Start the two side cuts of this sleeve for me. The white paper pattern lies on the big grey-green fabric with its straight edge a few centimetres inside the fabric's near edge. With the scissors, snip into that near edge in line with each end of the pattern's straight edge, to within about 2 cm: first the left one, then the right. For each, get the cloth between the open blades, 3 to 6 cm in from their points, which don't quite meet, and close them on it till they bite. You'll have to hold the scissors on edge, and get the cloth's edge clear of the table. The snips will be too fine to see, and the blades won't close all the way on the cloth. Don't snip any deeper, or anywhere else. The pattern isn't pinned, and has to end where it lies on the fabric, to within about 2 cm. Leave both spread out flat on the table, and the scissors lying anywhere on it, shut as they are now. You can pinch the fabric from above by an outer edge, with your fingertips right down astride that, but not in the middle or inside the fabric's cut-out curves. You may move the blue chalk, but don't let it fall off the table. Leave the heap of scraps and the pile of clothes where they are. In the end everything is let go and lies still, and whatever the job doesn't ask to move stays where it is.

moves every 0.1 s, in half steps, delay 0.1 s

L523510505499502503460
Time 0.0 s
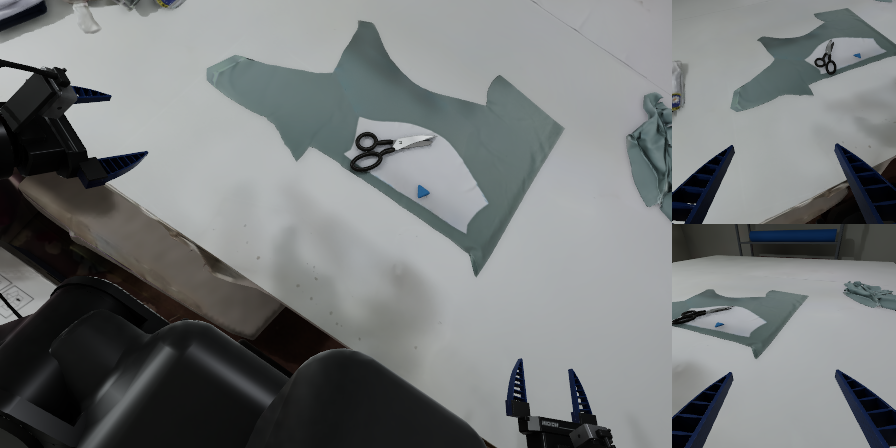C572 R640682232518525595598500481102e570650131 L453654324568556548558500418102e401649237

L545520512498504505460
L580532518497508511460e476464531
L603542521496510514468e471452555
L610552518492514515481
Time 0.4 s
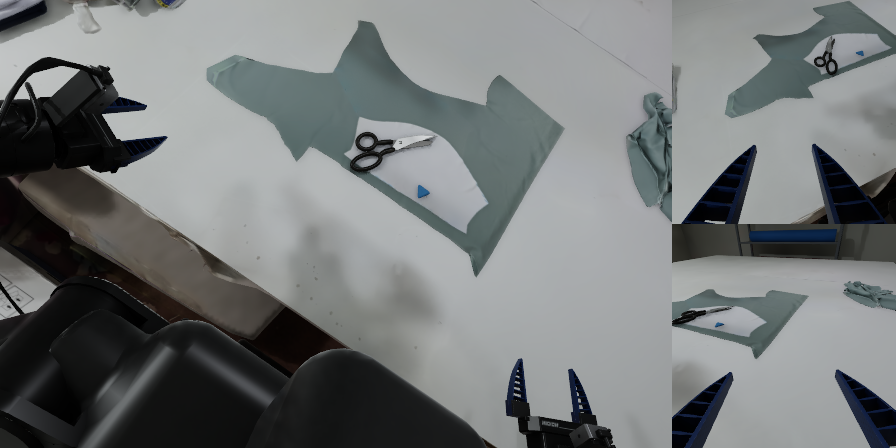C572 R640682232518525595598500481102e570650131 L465659328566560546556502417050e399646243

L611548519494514515493
L612546521496514514500
L613546520496514514500
L613546523496512514500
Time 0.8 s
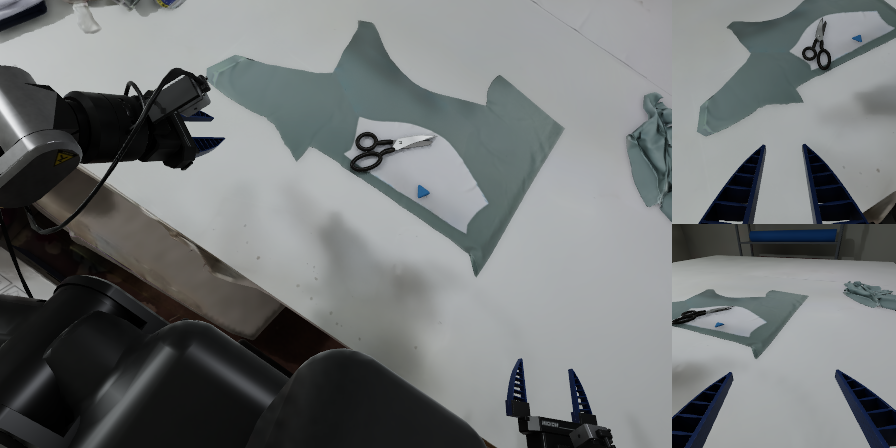C572 R640682232518525595598500481102e570650131 L487669332562568538549503413037e399640264

L613546523496514514500
L613546523496514514500
L612542526496512514500
L612542526495514512500
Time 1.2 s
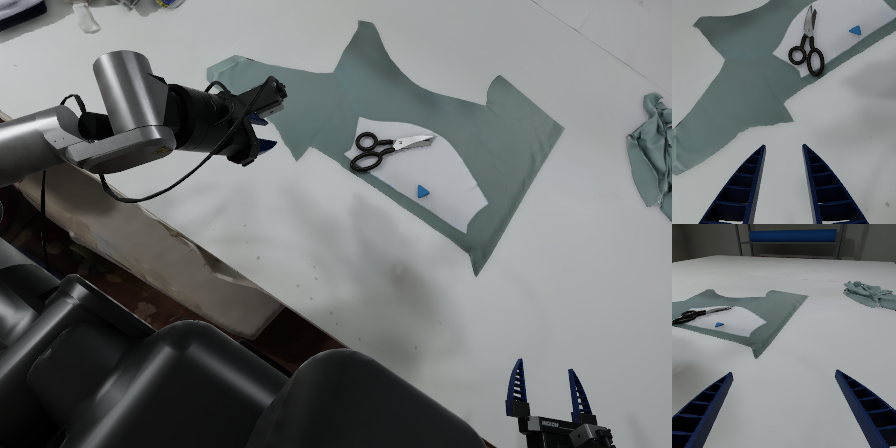C572 R640682232518525595598500481102e570650131 L510679338558576530542504409037e412636288

L616540525495514512500
L615542524495512512500
L615538524494512510500
L612542526494512510500
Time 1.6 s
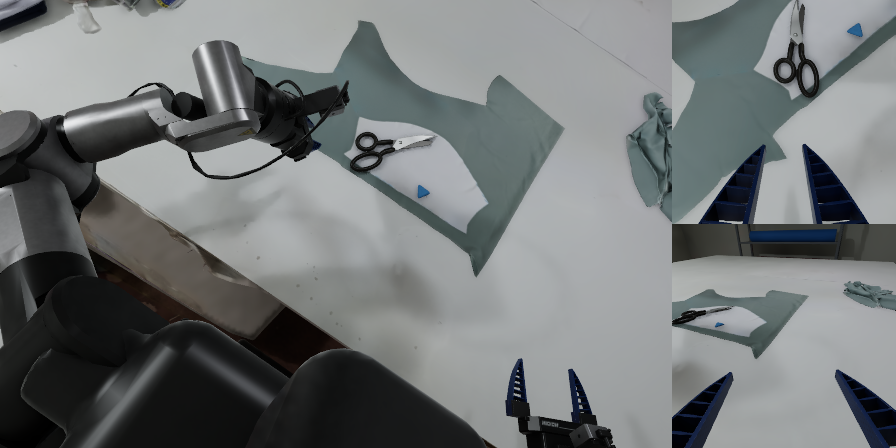C572 R640682232518525595598500481102e570650131 L532688343553582522533504406037e437642303

L614542525495512512500
L613544523493512513500e644482517
L613540523492512511500e651468505
L589530522496508509500
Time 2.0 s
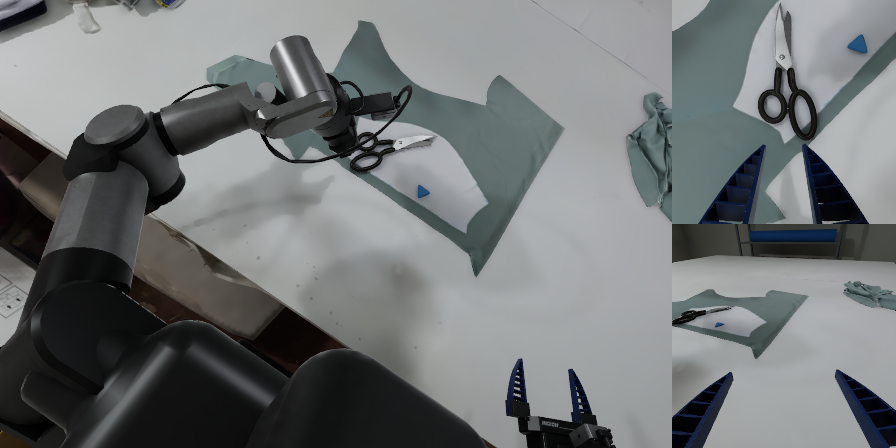C572 R640682232518525595598500481102e570650131 L555698349548587513524502403037e465642307

L567522514497506506500
L532512508
L510500501
hold
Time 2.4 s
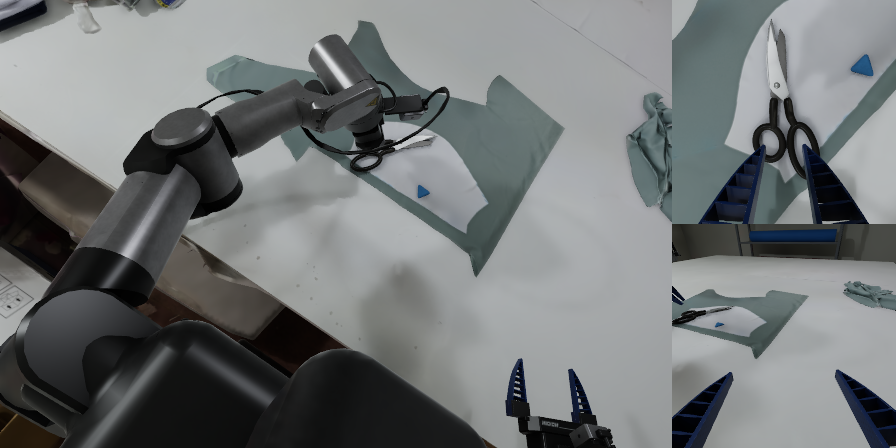C572 R640682232518525595598500481102e570650131 L566702351545589510520501402037e483638305

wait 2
L498512501
L497524499
L494542494
L493556495
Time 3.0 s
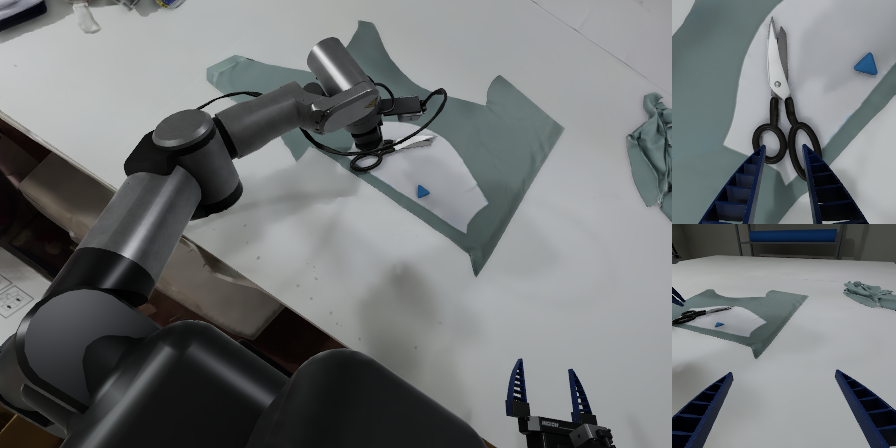C572 R640682232518525595598500481102e570650131 L566705351545589510520501402037e484639305

L492556498
L495550498
L499532498
L498522496
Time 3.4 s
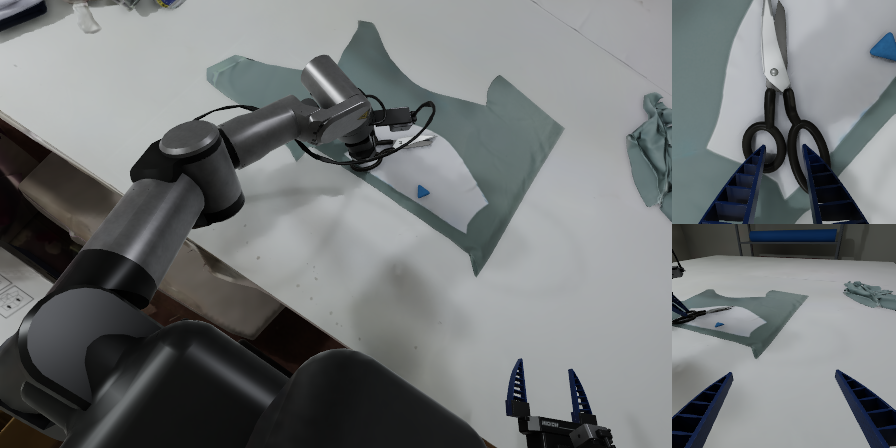C572 R640682232518525595598500481102e570650131 L565715351545589510520501402037e485642303

L499514498
L497512499
L498508501
hold
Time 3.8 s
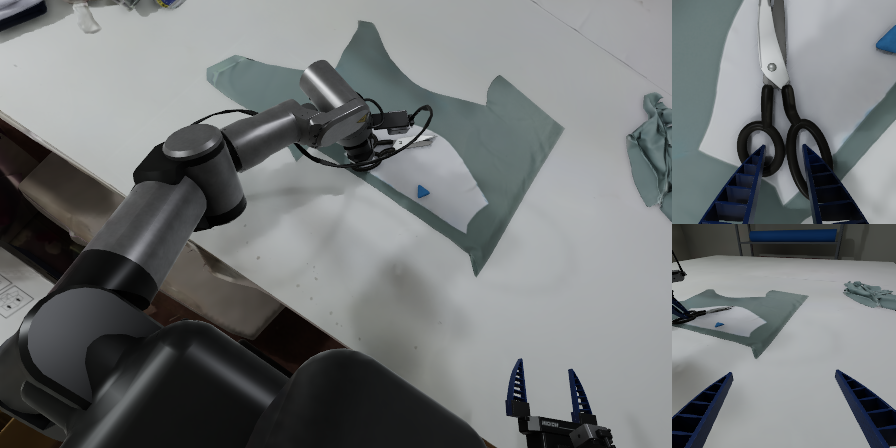C572 R640682232518525595598500481102e570650131 L565717351545589510520501402037e485643302

hold
hold
hold
L502500499500500500463
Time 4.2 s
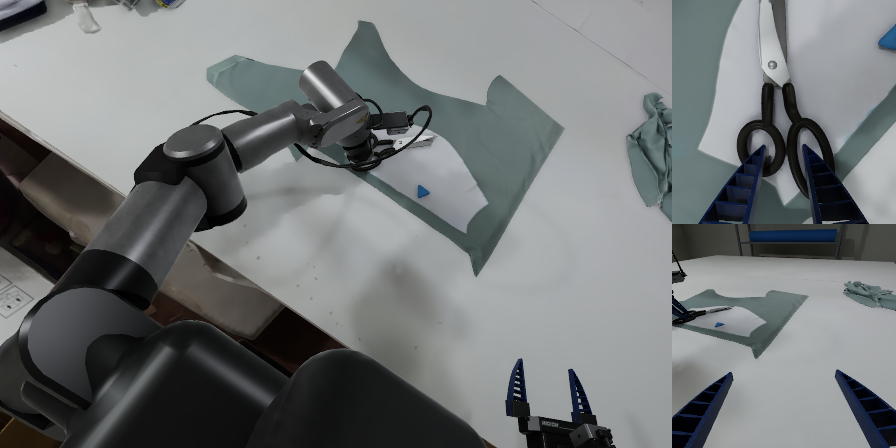C572 R640682232518525595598500481102e570650131 L565717351545589510520501402037e486643302

L502500499500500500463
L499500498500500500476
L499500498500500500476
L498500501500500500476
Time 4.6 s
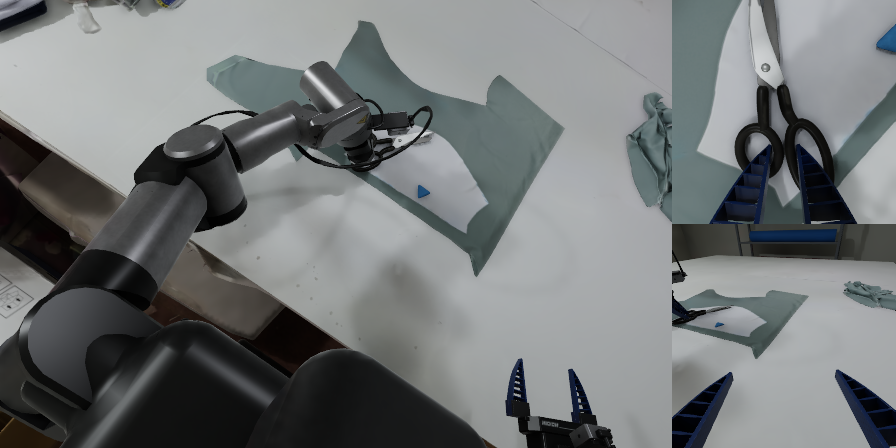C572 R640682232518525595598500481102e570650131 L565717350545589510520501402025e486643302

L498494501
L498490501
L501476502
L501466502
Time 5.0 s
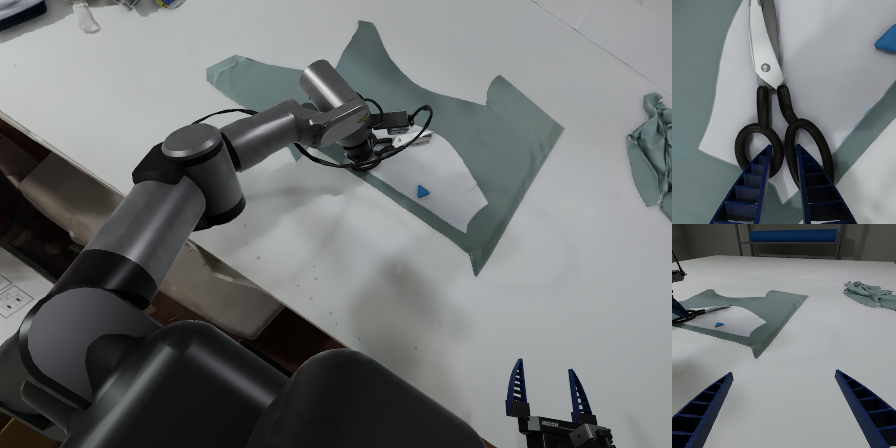C572 R640682232518525595598500481102e570650131 L565717350545589510520500402025e485643302

L504466503
L504472503
L503484501
L503490501
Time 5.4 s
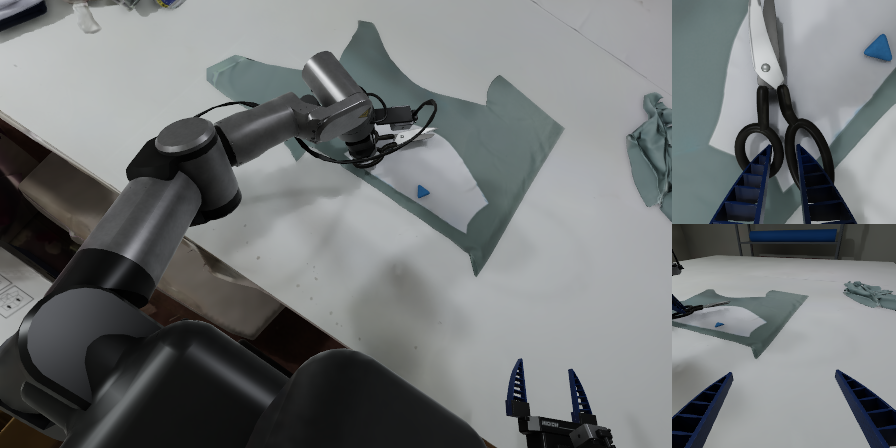C572 R640682232518525595598500481102e570650131 L565711350544589509520500402025e483641304

L503496501
hold
hold
L504496500
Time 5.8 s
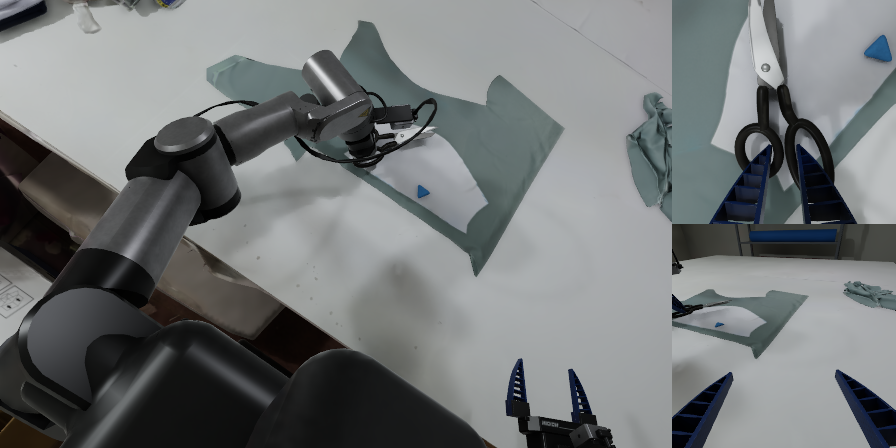C572 R640682232518525595598500481102e570650131 L564711350544589510520500402025e483641304

L503496501
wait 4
L505498479
L509498459
L511506428
L511508407499504503490
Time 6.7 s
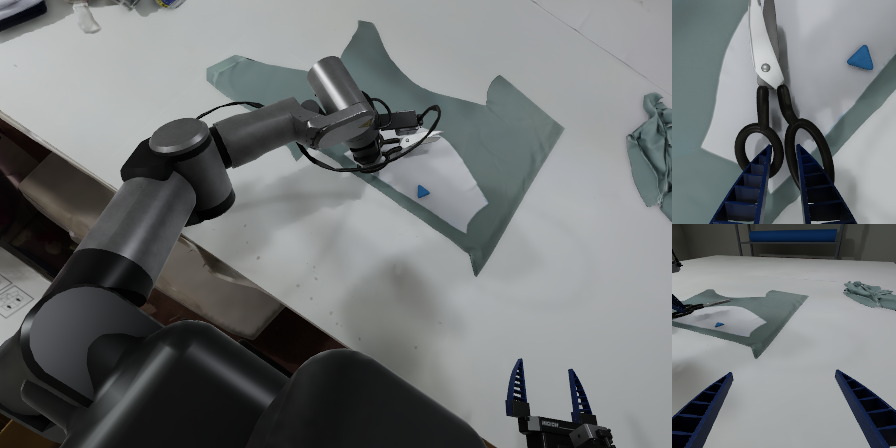C572 R640682232518525595598500481102e570650131 L567709345546588510521501402025e481643304

L513506398499510503490
L514504401501510502490
L514506401501510502490
L515506398498510501490
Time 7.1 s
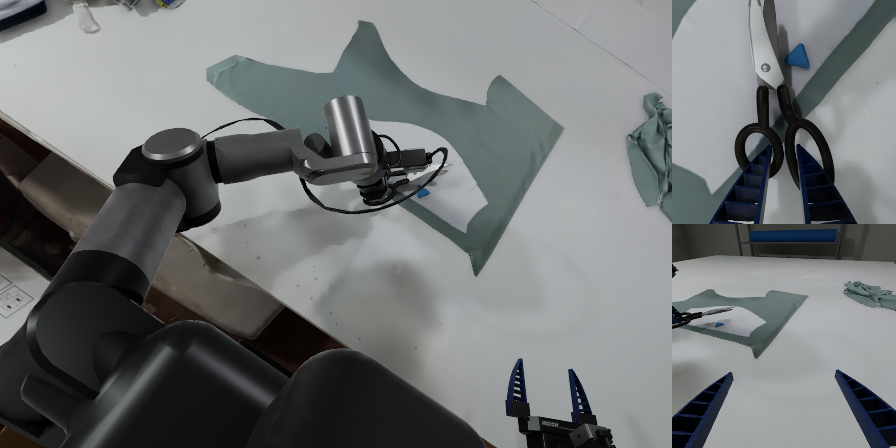C572 R640682232518525595598500481102e570650131 L571709325545589508516501401025e477648302

L517506397498510501490
L516504400501510502490
L516504396501510502490
L517504397500510500490
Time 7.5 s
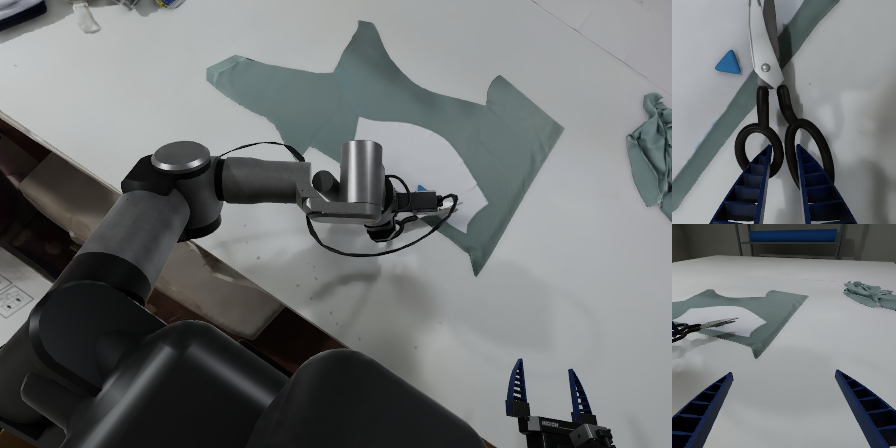C572 R640682232518525595598500481102e570650131 L575709305546589505510501400025e479652299

L517504397498510501490
L515504398498510501490e528498489
L517502397500510500490e532492492
L519500401503512501490
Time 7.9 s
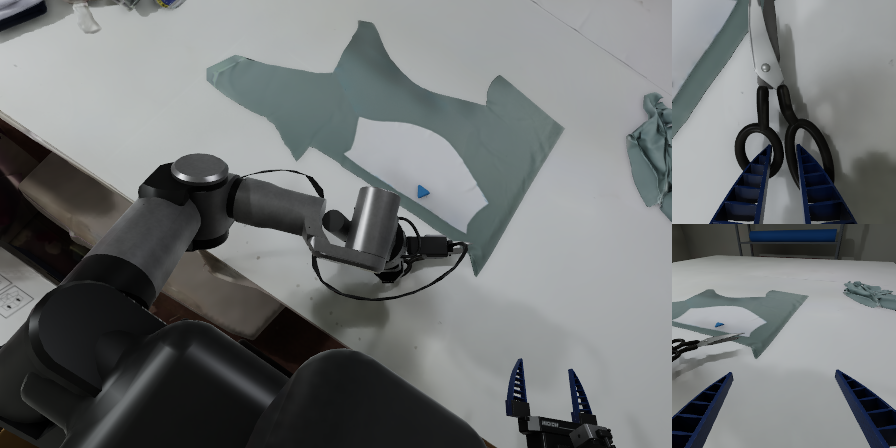C572 R640682232518525595598500481102e570650131 L578709286546589502504500400025e483654296

L518510404501510502490
L516520407500506500490
L507538446e520496491
L498552480e506492503
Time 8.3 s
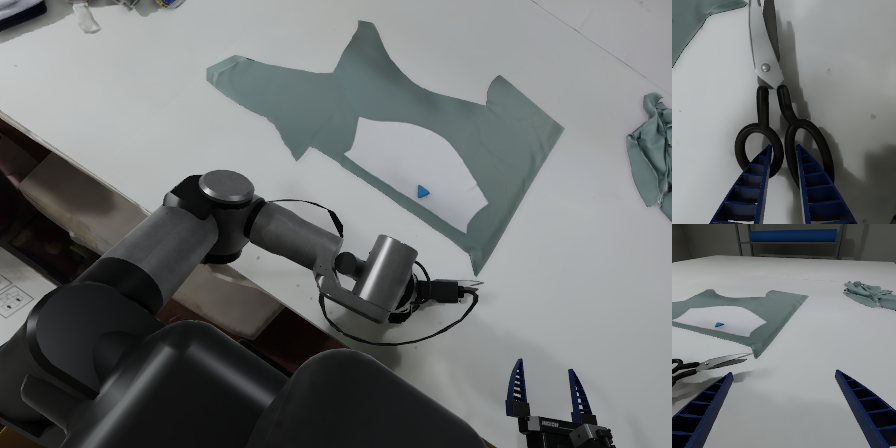C572 R640682232518525595598500481102e570650131 L583712265547588499498500400025e490655290

L495538507
L495520503
L498510501
L497508499e503492505
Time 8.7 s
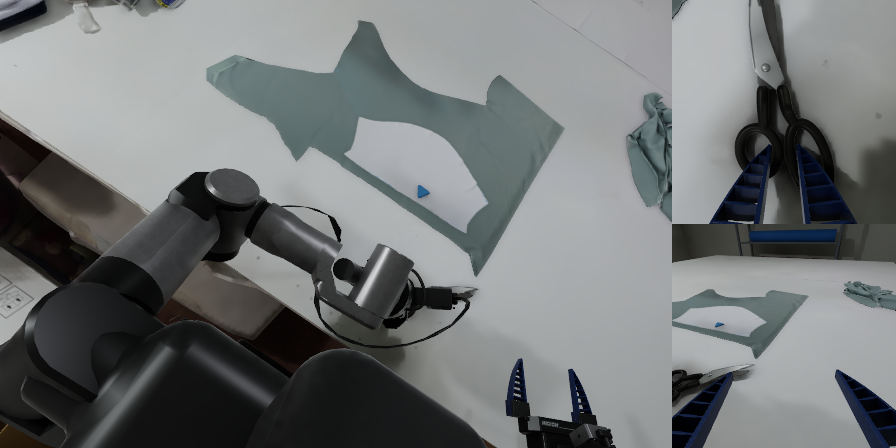C572 R640682232518525595598500481102e570650131 L582717265547589500498501400025e491654291

L497504499e503490505
L496502502
hold
hold
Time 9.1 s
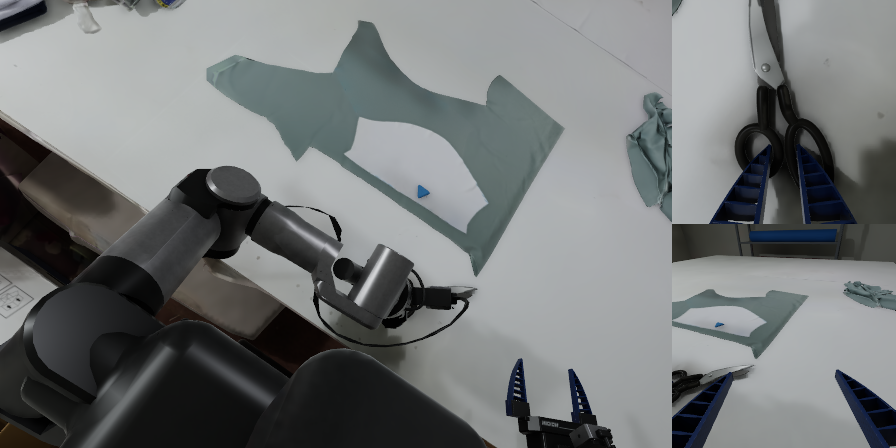C572 R640682232518525595598500481102e570650131 L582718265546589500498501400025e491653292

hold
R500500500500500500460 L498502501498500501514
R500500500500500500460 L500502500498500501507
R500500500500500500460
R500500500500500500469
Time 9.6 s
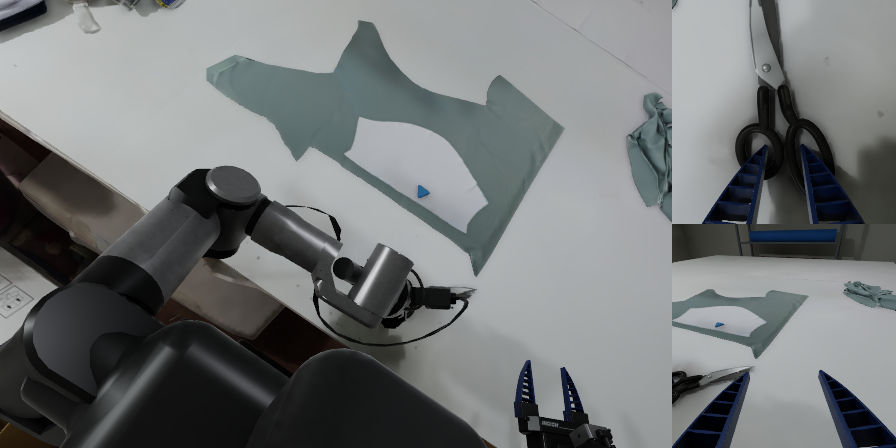C572 R640682232518525595598500481063e570650131 L582718264546589499498500400032e491653292

R500500500500500500481
R500500500500500500493
hold
hold
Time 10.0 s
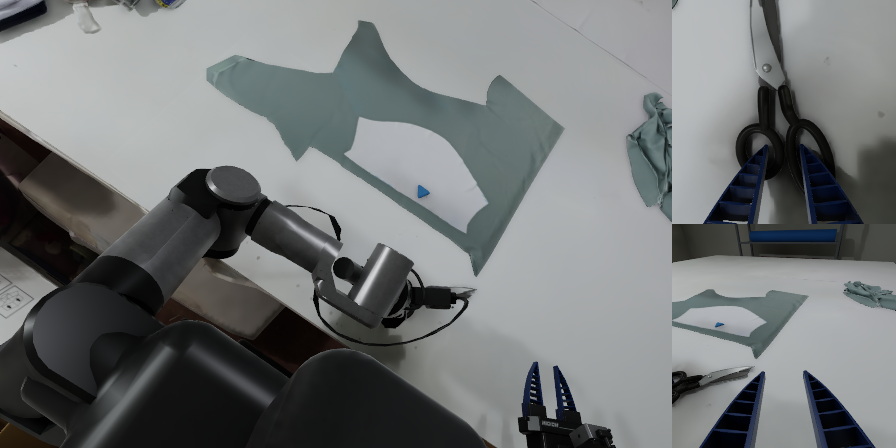C572 R640682232518525595598500481038e570650131 L582718265546589499498500400032e491653292

hold
L500476500
L500454500
R488504507491496491500 L491428516502502499500
R478508514481494483500 L477416533e489440547
R459514525470488473500 L459446563505510504500e464438559
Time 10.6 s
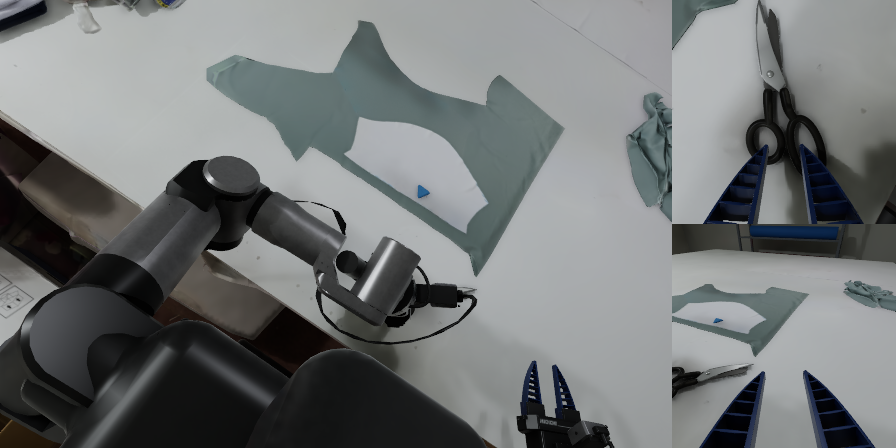C572 R639682233519529594598495482038e572647130 L580708266545589498497500400032e490649295

R446518530459482467500 L444480585508520507500
R434518534457476467500 L435498594507520508500
R432520535457472467500 L434498593504520507500
R431520533457468467500 L433502591504520507500
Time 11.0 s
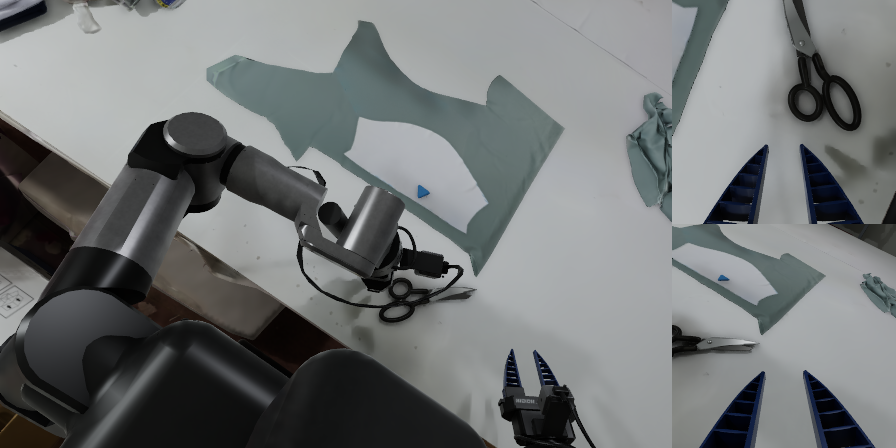C572 R630686239518550585595469498038e581633126 L569703282541591496481504402032e480639306

R432518535457466467500 L434502593504520507500
R437514539459464470500 L433502591502520508500
R440508544462462473500 L434500593502520508500
R443510542463460474500 L434500593504520507500
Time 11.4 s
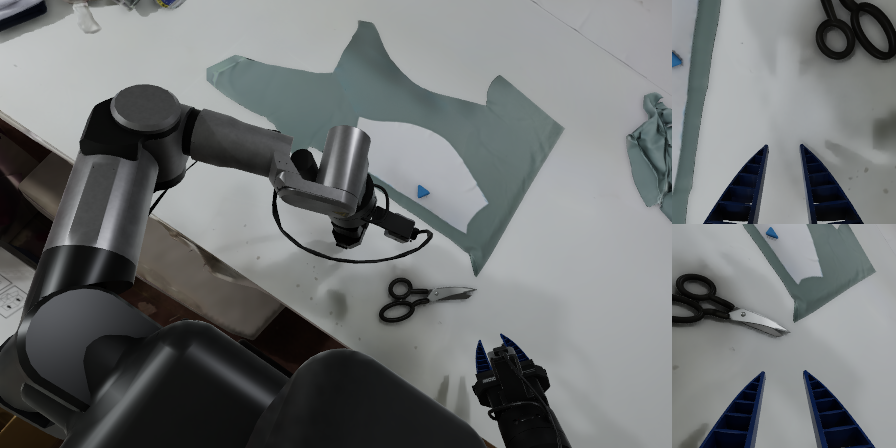C572 R618691244514572568583454532038e595626134 L555703300535593491464504407032e467634310

R441512541463458477500 L433500594503520505500
R444510540463458479500 L431502590501520506500
R445508541464456481500 L431502590502520508500
R444508544464452483500 L433502591502520508500
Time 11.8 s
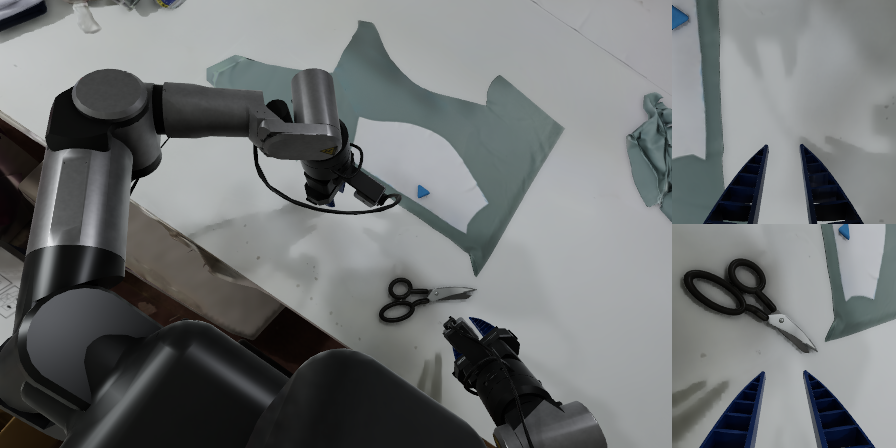C572 R606695250509587548561458567038e612624155 L542703319529595487448504415032e460630312

R443508547466452487500 L433500591501520506500
R444508548467454490500e519516644 L433498591498520505500
R443510545465452494500e513482645 L433498591498520505500
R450510541466450496500 L450498571500514504500e525480504
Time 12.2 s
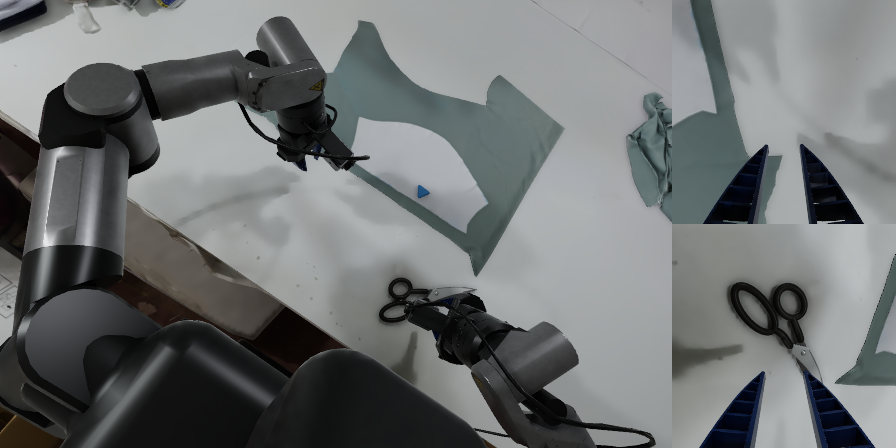C572 R594698257503597524531476592038e618630183 L528703337522596483433502426032e460627313

R450512541467452498500 L463498550500510504500e524480503
R461510533474464498500 L479500528502506504500
R474504528481472499500 L493500508
R489502513491486500500
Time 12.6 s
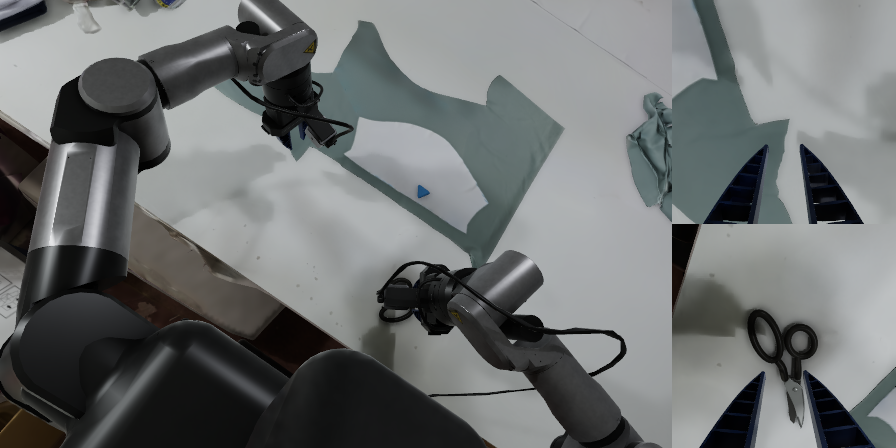C572 R585701264499600503500497600038e616624206 L522703346519597482428501430032e463625313

R499500507
hold
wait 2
R501512502
R500526500
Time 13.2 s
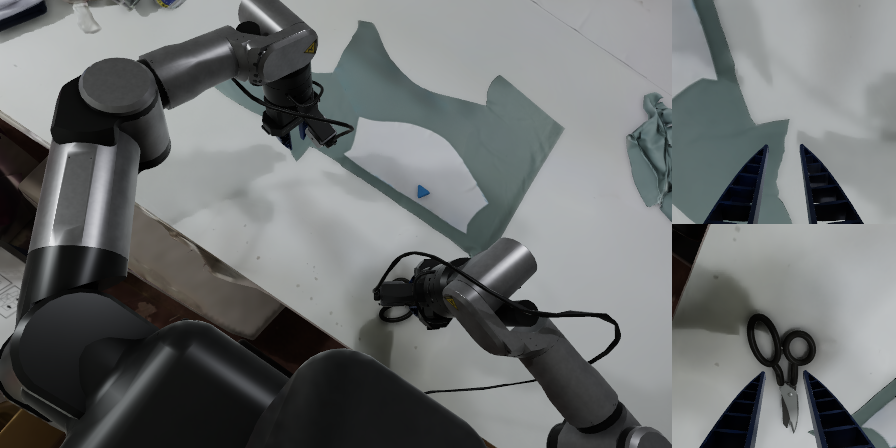C572 R583701265499600500497500600038e615623210 L522703346519597482428501430032e464625313

R495548496
R495562496e496500509
R496560493e496492514
R504550495
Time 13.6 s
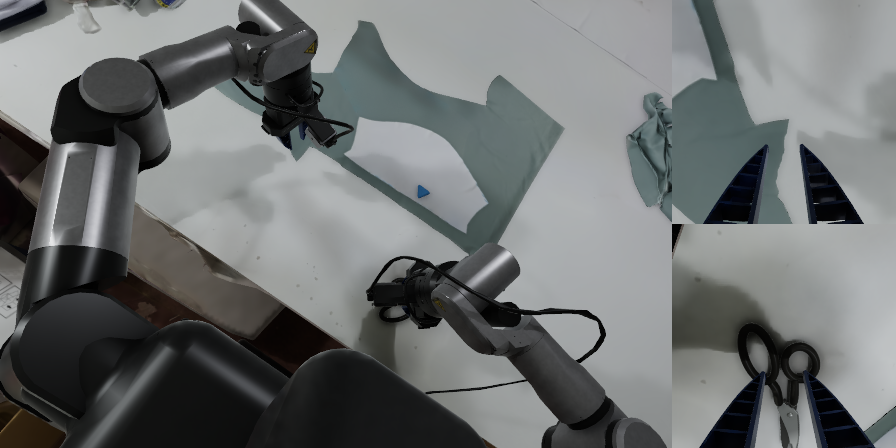C572 R583711265499600501497499600038e614625211 L522703346519597482428501430032e464625313

R504534498
R496524497
R497514499e498484513
R496512497e499476514
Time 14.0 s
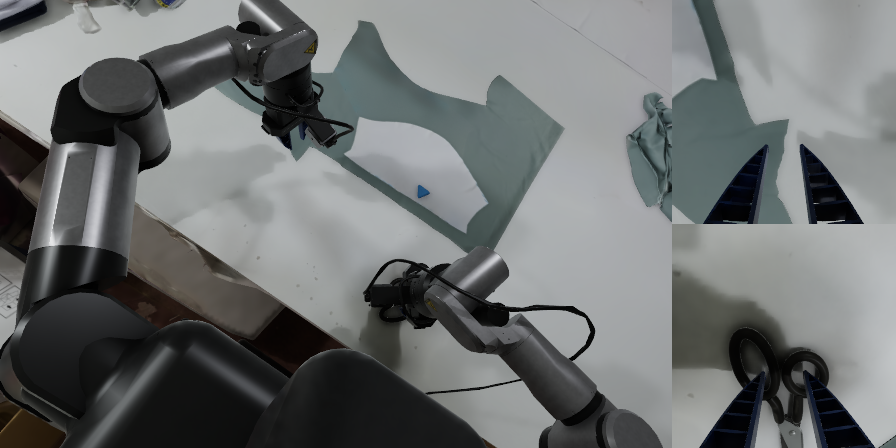C572 R583718265499600501497499600038e614626212 L522703346519597482428501430032e464625313

R506504499
R504500498
hold
hold
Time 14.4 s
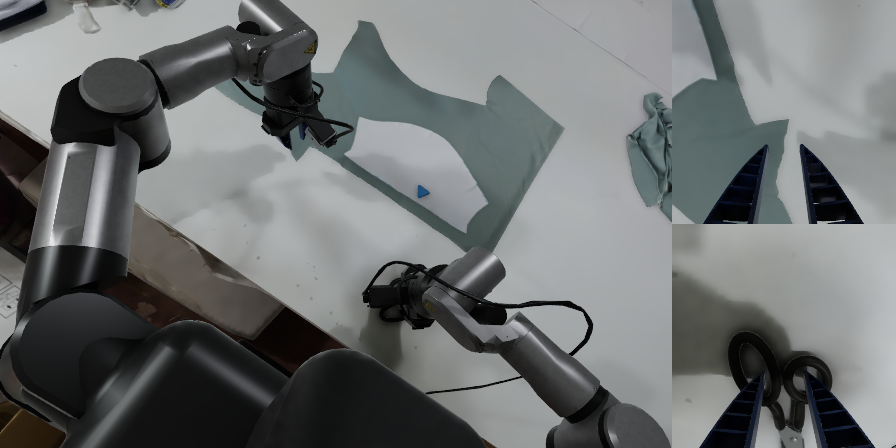C572 R584719265500600501497499600038e614623213 L522703346519597482428501430032e464625313

hold
hold
R500500500500500500463
R500500500500500500463
R498500501500500500478
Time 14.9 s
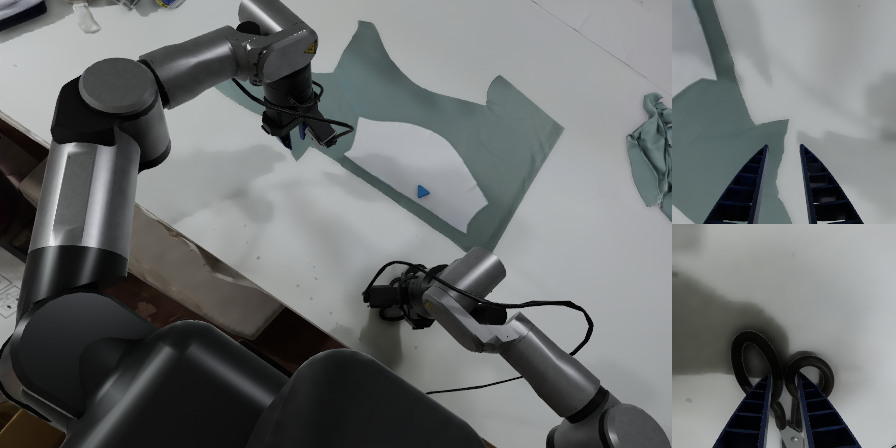C572 R584718265499600501497499600024e614623213 L522703346519597482428501430032e464625313

R498500501500500500477
R500500500500500500477
R498478501
R498458501
R513448477500490500490
R524450448500480500490
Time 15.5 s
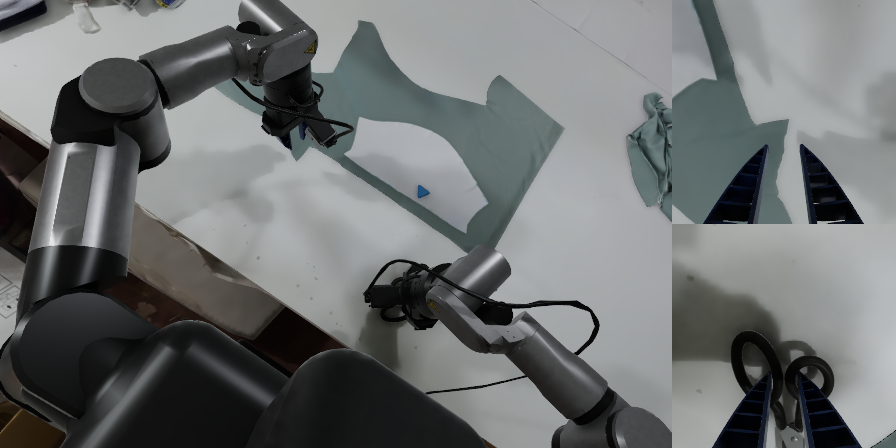C572 R583713264499600500495500600024e615620211 L522703346519597482428501430032e464625313

R533472423502472499490e529446427
R534490411502464499490e525452416
R539500401499462498490
R538500402499464498490
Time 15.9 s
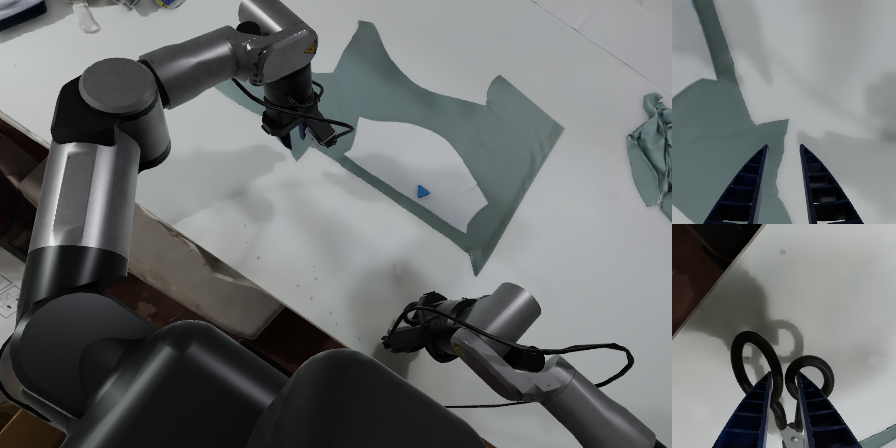C572 R589708249499600501472499596024e620610197 L522703346519597482428501430032e464625313

R536502399497464499490
R534502399498462501490
R536502399498464501490
R536500399499466498490
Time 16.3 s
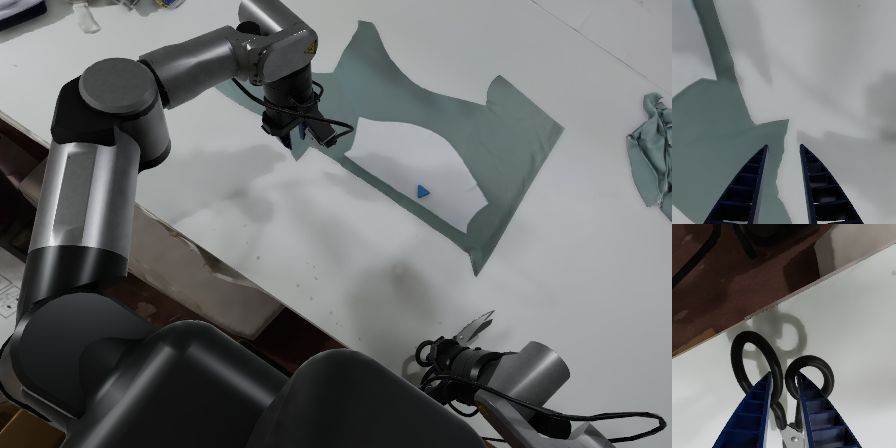C572 R596708229499600500445499584024e620602177 L522703346519597482428501430032e464625313

R536500399499464498490
R533502398498464501490
R533516407497468499490
R531530415497470499490
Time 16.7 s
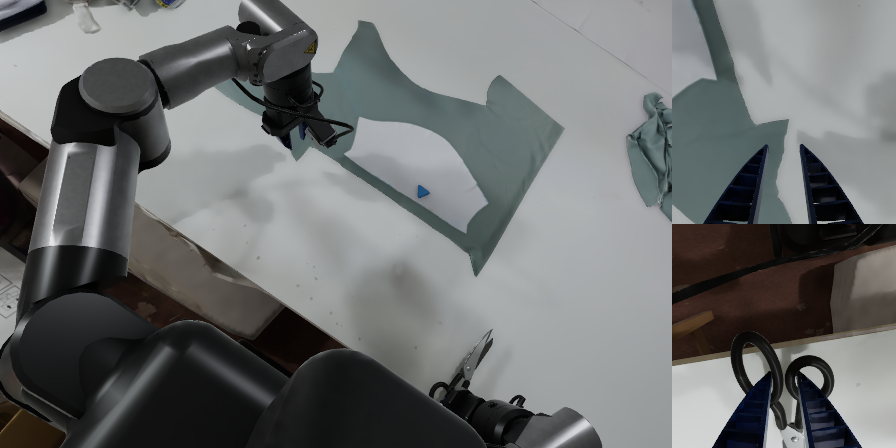C572 R603709210499600501424499565024e615594161 L522703346519597482428501430032e464625313

R517544447498480501490
R508550477497494499490
R498536496
R498520496
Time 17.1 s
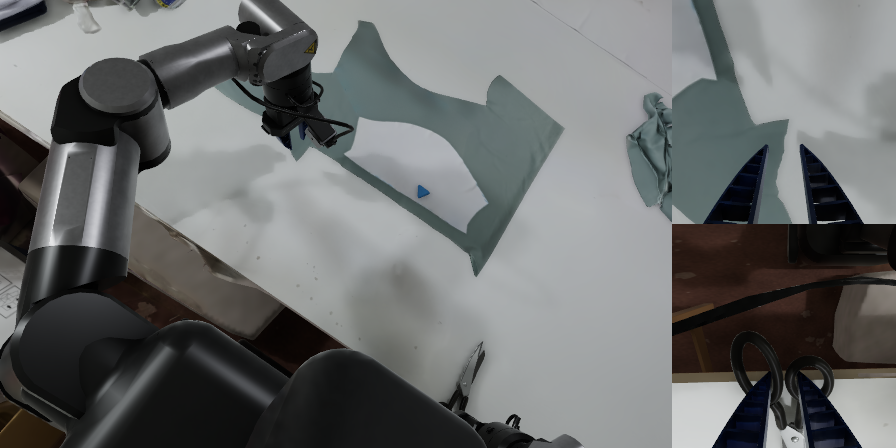C572 R607716202500600500416500555024e614593158 L522703346519597482428501430032e464625313

R501508497
R499504498
hold
hold
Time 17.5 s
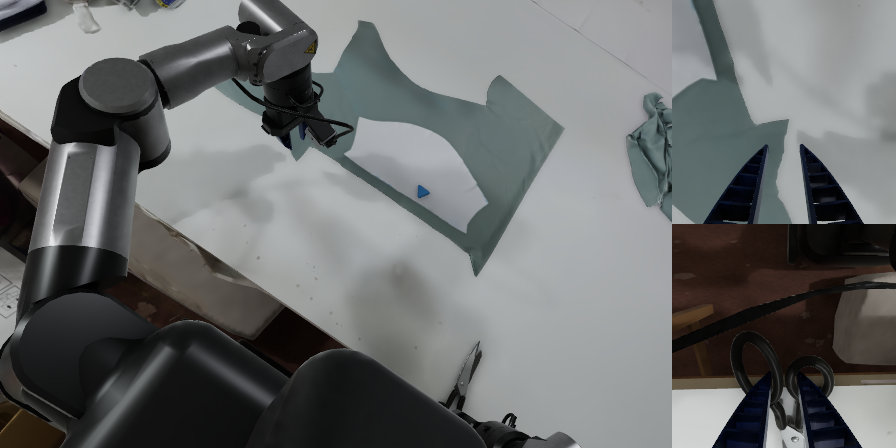C572 R606718202500600500416500555024e614595159 L522703346519597482428501430032e464625313

R501502497500500500514 L500510500
R501502497500500500505 L499518498
L497532499
L498542501
R502506499 L497546499
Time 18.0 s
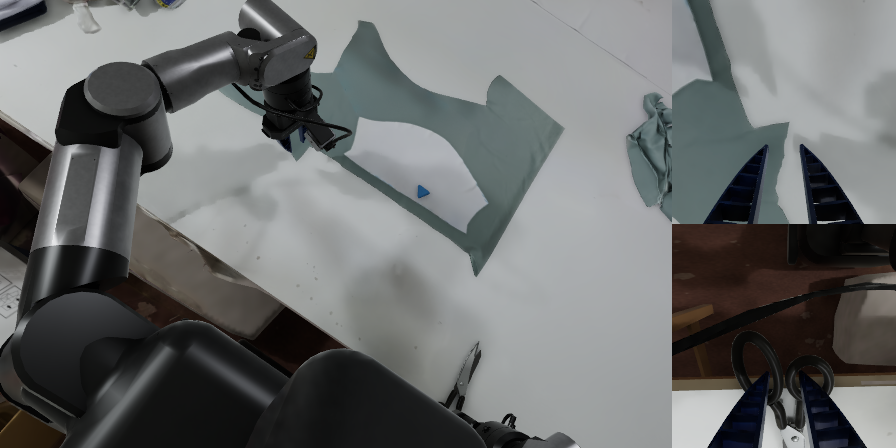C572 R606718202499600500416500555029e614595159 L522707346519596482428501431032e464627312

R500510500 L497544499
R497514499 L496538500
R499514498 L496530502e512504498
R499514498 L496520502e509498500
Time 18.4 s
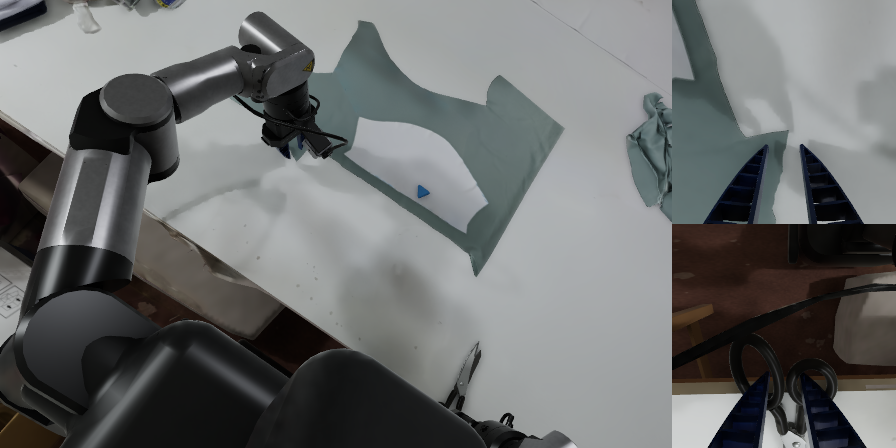C572 R606720202500600500416500555029e615596160 L522715345519596482428501431032e466630311

R500514500 L497512504
R498514501 L501508502
R497514499 L501508502
R499508498 L500506500
